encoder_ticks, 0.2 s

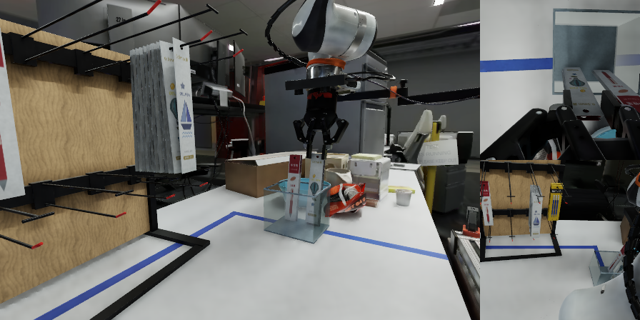R joints -16 -6 -21 -144 9 133 50, 365 -233 191, 3 18 -98, 100 -6 2, 33. Camera 191 398 267, 54 -83 -13, -84 -54 -2
1867,1975,1814,409,2153,3563,2618,33

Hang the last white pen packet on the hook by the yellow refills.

1860,1907,1821,444,2109,3459,2662,0
